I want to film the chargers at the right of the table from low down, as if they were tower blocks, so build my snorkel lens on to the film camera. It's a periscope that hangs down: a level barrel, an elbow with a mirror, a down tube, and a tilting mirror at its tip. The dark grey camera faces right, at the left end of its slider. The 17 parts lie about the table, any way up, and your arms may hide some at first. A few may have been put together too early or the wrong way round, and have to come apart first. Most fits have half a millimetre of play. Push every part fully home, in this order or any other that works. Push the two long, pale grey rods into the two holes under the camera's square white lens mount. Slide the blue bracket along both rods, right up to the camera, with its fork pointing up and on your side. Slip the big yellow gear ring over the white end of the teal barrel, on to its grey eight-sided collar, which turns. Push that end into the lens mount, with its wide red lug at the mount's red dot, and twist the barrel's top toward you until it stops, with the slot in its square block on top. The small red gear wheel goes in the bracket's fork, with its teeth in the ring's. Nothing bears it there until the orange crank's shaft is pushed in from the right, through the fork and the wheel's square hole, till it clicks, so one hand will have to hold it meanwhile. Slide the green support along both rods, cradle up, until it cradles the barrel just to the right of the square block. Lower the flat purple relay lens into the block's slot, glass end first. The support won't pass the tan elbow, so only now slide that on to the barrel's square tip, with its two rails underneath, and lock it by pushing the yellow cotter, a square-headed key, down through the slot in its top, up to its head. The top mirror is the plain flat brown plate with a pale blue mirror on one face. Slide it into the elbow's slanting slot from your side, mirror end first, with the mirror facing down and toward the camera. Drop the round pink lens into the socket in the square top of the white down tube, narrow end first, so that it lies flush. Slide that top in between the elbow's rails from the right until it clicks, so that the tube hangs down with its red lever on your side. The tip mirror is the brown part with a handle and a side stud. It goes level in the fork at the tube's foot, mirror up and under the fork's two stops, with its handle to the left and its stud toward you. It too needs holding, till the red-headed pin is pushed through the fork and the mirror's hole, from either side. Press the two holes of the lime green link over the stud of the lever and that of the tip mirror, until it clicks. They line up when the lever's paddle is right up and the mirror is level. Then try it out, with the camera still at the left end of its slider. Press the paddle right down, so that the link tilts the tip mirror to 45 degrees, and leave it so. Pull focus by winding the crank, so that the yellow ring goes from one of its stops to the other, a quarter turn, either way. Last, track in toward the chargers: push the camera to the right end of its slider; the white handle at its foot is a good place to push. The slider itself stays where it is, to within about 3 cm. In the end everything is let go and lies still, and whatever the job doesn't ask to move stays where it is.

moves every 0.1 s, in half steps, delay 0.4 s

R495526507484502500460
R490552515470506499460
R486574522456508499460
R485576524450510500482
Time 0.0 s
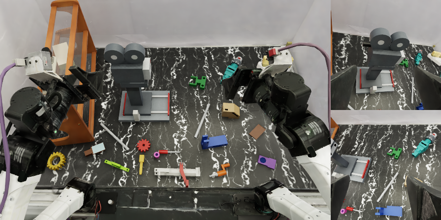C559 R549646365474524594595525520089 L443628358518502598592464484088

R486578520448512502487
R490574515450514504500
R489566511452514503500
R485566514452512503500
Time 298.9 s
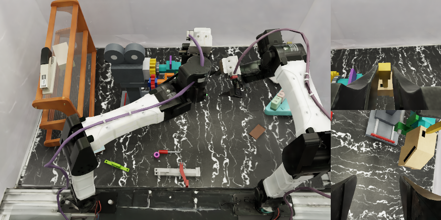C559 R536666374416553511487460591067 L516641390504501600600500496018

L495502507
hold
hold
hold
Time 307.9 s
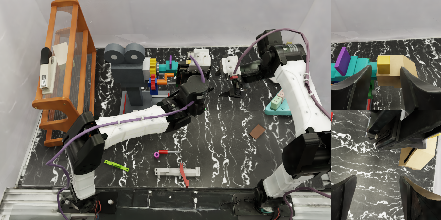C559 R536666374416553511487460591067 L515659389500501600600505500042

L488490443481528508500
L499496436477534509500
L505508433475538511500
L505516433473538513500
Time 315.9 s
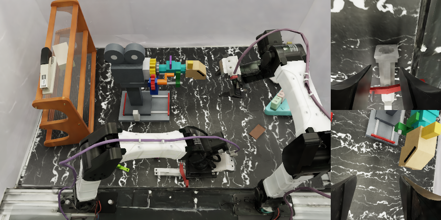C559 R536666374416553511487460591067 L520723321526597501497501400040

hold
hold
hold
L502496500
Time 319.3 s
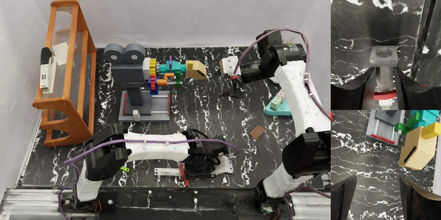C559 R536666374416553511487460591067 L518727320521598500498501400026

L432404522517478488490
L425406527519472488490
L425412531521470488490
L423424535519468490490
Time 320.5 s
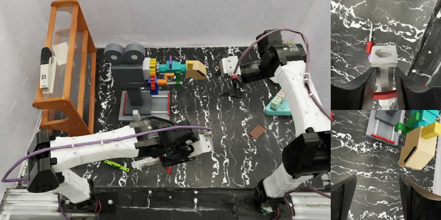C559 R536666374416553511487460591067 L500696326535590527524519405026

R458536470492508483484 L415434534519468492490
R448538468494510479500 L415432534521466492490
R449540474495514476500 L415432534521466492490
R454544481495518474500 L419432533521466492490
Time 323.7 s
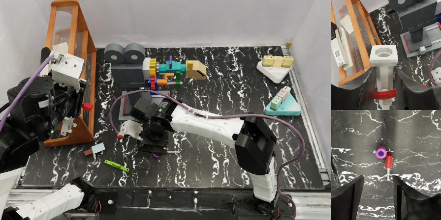C559 R485711338470595498500502600045 L436632348511534593593530478026

R493504507506504495500
R493504507508502495500
R493506507508502495500
R494506505506502497500
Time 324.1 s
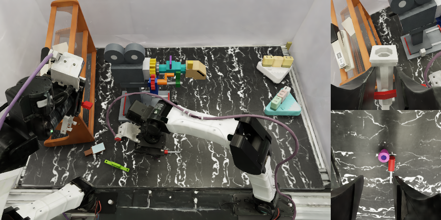C559 R484713336472596497501503600045 L436632349511534594593530479026

R496504504
hold
hold
hold
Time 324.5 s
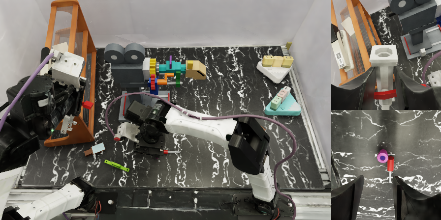C559 R483713337473596499501502600045 L437632349511534594593530479026

hold
hold
R496512500
R496522498
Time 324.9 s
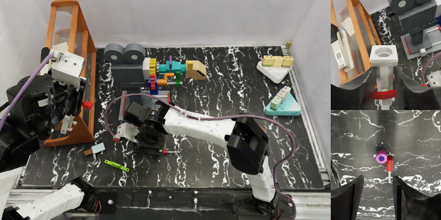C559 R483713337474597500502500600045 L437632349511534594593530479026

R496534498
R500546498
R500552496
R498550496
R498540498
R498534496
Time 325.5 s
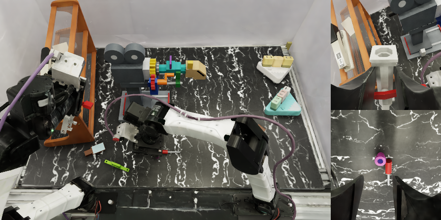C559 R483715338473596501502500600045 L437632349511534594593530479026

R498530496
R500530496
R501532494
R503532494
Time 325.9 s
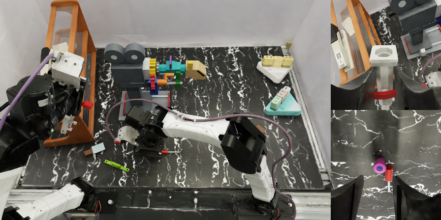C559 R482720338474596500502500600045 L437632349511534594593530479026

R503532494
R503526494
R503520494
R503516494
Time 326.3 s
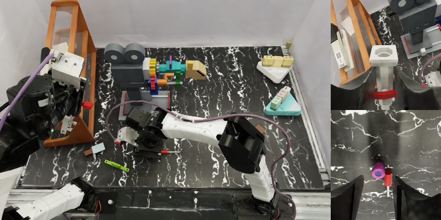C559 R482723338473596501503500600045 L436632349511534593593530478026

R505514491
R505514491
R505514491
R505512493
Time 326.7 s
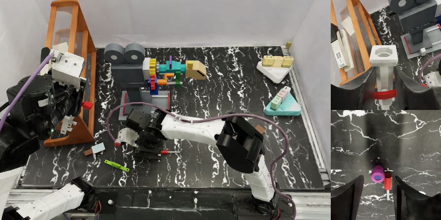C559 R481725338473596501503500600045 L436632349511534593593530478026

R504508496
R502504498
hold
hold
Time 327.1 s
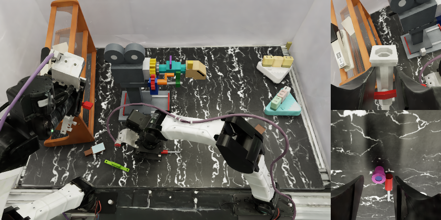C559 R482726338473596501502500600045 L436632349511534593593530478026

hold
R500500500500500500460
R500500500500500500460
R500500500500500500469
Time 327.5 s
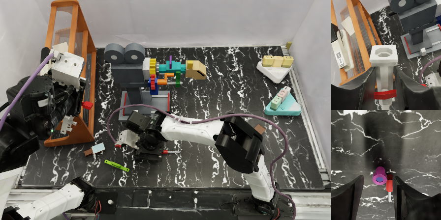C559 R482726337474596500502500600045 L436632349511534593593530478026

R500500500500500498480
R500500500500500500480
R500500500500500500480
hold
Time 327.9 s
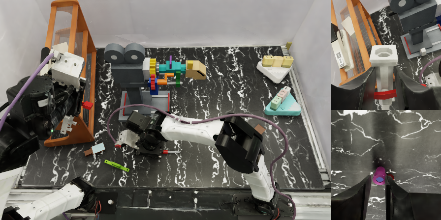C559 R482726337474596500502500600021 L436632349511534593593530478026

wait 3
R500484500
R500470500
R500440500
R498410500
R496416502
R519416510499512506490
R546420515497522508490
R561406521495530513490
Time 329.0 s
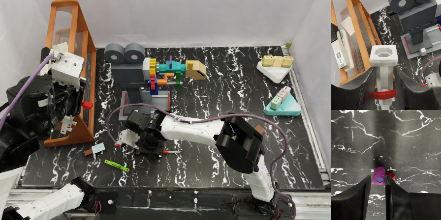C559 R482724337475597500502501600021 L436632349511534593593530478026

R568390529496534521490
R566384531495536523490
R563396523493534523490
R560406517490534521490 L511516509507502493490
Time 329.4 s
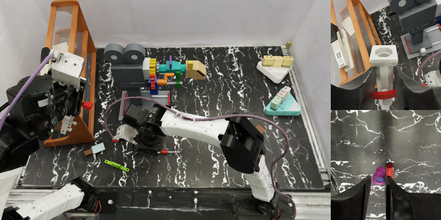C559 R482718337475597500504501600021 L436632349511534593593530478026

R564410513490532519490 L522534516513504488490
R562412511490532519490 L531550525518506484490
R562408513490532519490 L550554531518508482490
R562406513492532521490 L568546533522510479490
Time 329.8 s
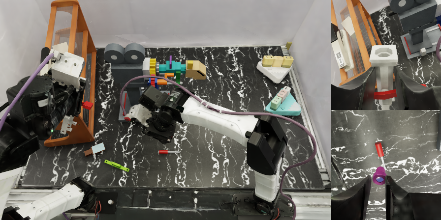C559 R491703344466594505524503597021 L436632349511534593593530479026

R560402513492532521490 L585546537520512478490
R556396516495532525490 L584548533518510480490
R554390516497532527490 L578542529518504478490
R554390514497532527490 L577540525518504480490
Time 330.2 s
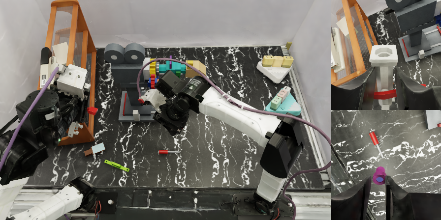C559 R500694348461592508539509592021 L439641350514528595593528478026

R539412506498522520490 L555522520514500482490
R539414504498522520490 L554524518512500483490
R543414503496522521490 L561528519510502483490
R553404508497528523490 L579548519509506487490
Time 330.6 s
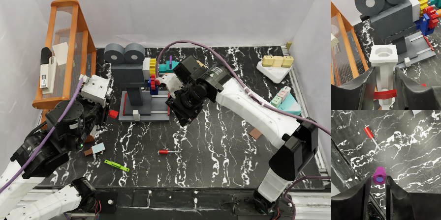C559 R509684352456589512554515583021 L451651353523523595593525471026

R543414507500522520490 L562546515505504491490
R525436493502512516490 L564542515507504491490
R510456481501502512490 L566538513509504489490
R504466481501498510490 L578544511511506487490
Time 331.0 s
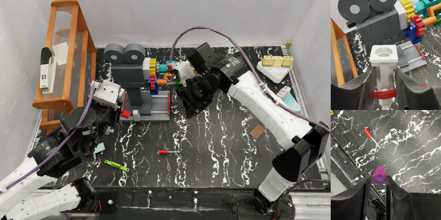C559 R514676356453587516563521575021 L459654355527516595593521470026

R504466485503498510490 L559534507509506489490
R503466490505498509490 L561536509507506491490
R503466490507498509490 L563538509509506493490
R501472494507500507490 L563530505511506491490
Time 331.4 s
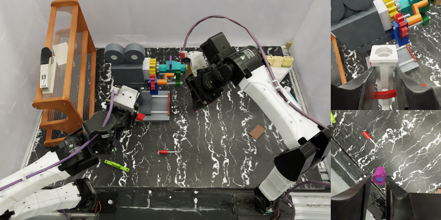C559 R518670358451585519568524569021 L469662357530514594592521467026

R502484498 L571542504509508495490
L573542502511510495490
R501508506 L559528501511508493490
R501510506 L564530499513510494490
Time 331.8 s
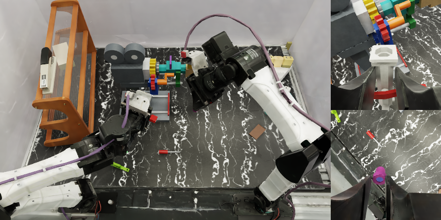C559 R518667356448584519567525570021 L479668359533511594592520465026

R501510506 L568528496513510494490
R501510506 L570526496515512494490
R500510504 L573530490516514498490
R498510504 L565522487516514498490
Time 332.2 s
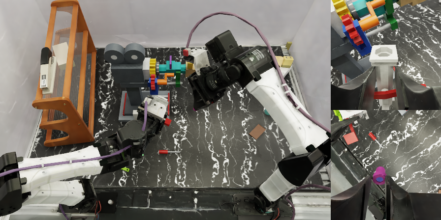C559 R518665355447582521566525571021 L490674360538508592590521462026

R498510504 L562514483518516498490
R498508504 L545506485514512496490
R498508502 L538496482514512496490
R500506502 L532488478514514498490
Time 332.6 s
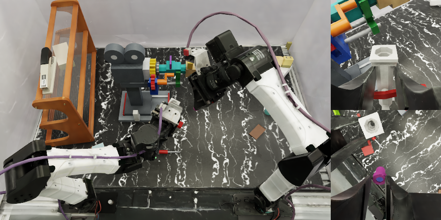C559 R519665355447582521566525571021 L501679361542504591588523458026

L533488474512514501490
L532494476510514503490
L532496476508514503490
L530496479508514503490
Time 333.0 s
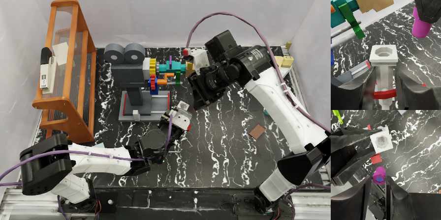C559 R519666356447583520566525570021 L507681360546499589586526456026

L532492478508514501490
L532492478510514501490
L530492481508514499490
L524490483506512499490
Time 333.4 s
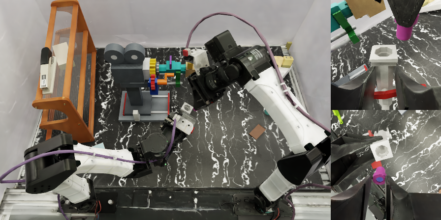C559 R519666356447583520567526570021 L510681358549496587584529454026

L521488486506510497490
L517488488504508498490
L517488488504508496490
L517490488504508498490
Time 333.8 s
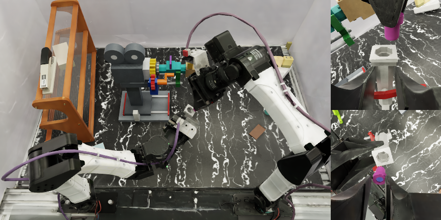C559 R519666355447583520567526570021 L513681356551495586582532453026

L517492488504508498490
L515492490502508498490
L511494493502506498490
L506496497
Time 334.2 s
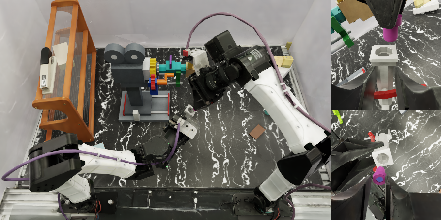C559 R519666355447583520567526570021 L513681356552495585582532452026

hold
hold
hold
hold
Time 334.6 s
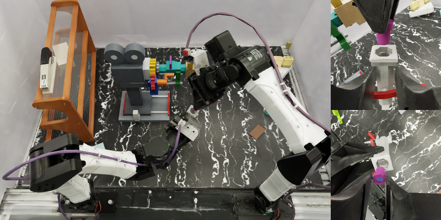C559 R519666356447583520567525570021 L515680355555493584581532450026

R496506498
R494512499
R492514499500498498490
R492512499
R490508501
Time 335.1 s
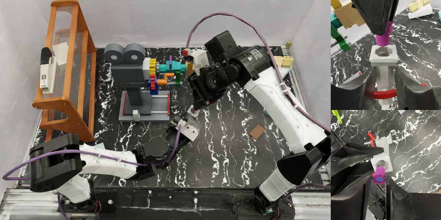C559 R519666356448583520567525570021 L515679355555493583580532450026

R488514499
R490508497
R491502495
R493494495
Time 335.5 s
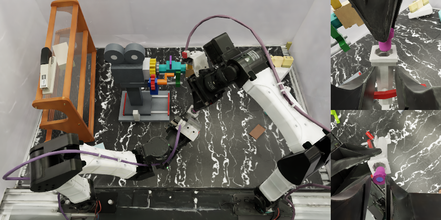C559 R519669356449584520567525570021 L515680355555493583580532450026

R495492494
R495492494
R495492494
R495492494
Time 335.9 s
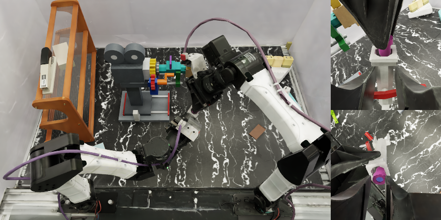C559 R518671357449584519567525570021 L515680355555493583580532450026

R497492494
R500494496
R500494498
R500494498
R500496498
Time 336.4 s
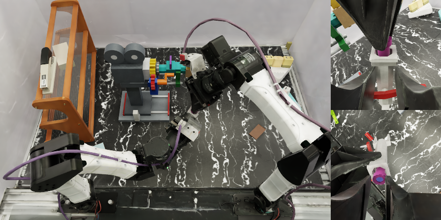C559 R517671356449584519567525570021 L515680355555493583580532450026

hold
hold
hold
R498504500498498498490
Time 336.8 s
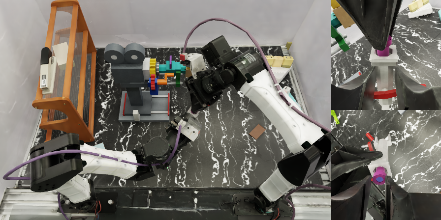C559 R517671356449583520567525570021 L515680355555493583580532450026

R496510500
R496514500496500496490
R494520501494498497490
R494522503493500495490
R494526503491500495490
R494526505491500495490
R496526504491500495490
R496526504491500495490
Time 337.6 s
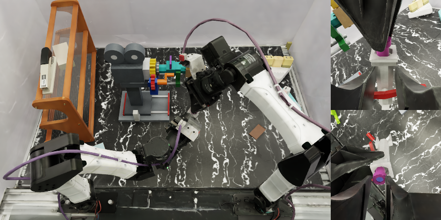C559 R517670356448583519566525570021 L515680355555493583580532450026

R496526504491500495490
R496526504491500495490
R496526504491500495490
R496522504493500495490
R498516502494500497490
R500512500 L502492498
R500508498 L502488498501502494490
